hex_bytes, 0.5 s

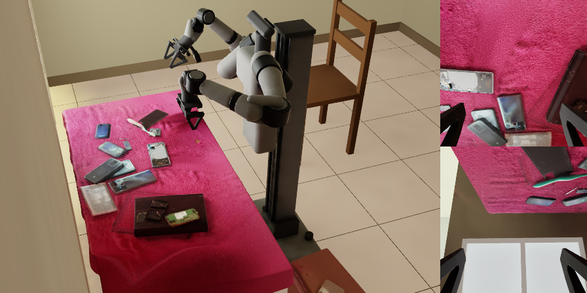R -221 1106 2151, -67 71 -24, 33 -1 -95, 89. L -108 1097 1670, 0 100 0, 32 0 -95, 89. Base. Camera 1330, 0 59 81, 100 0 0

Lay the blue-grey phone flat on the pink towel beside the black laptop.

80080080080080080003680080080080080080002D92E7FE800
